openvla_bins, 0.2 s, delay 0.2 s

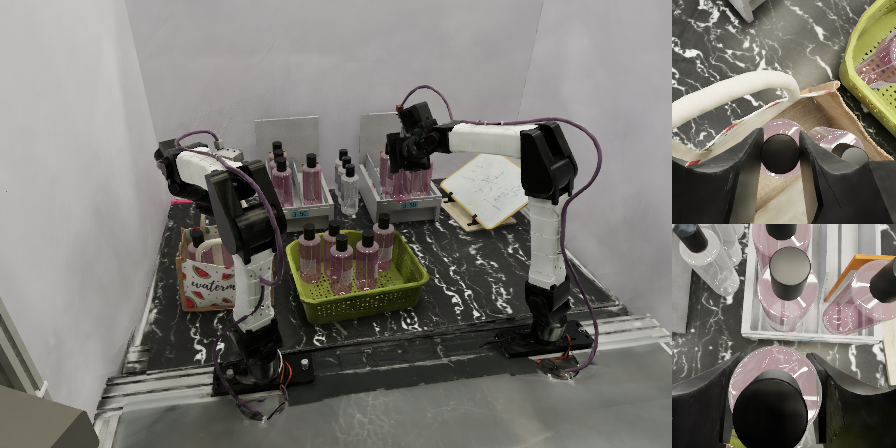R 181 -154 1282, -17 -1 98, 98 -12 17, 51. L -245 -22 1103, 39 14 91, 88 24 -42, 27. Camera 776, 0 -84 -54

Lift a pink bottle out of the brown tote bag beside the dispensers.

128 128 128 128 128 128 26 126 115 119 130 127 129 0
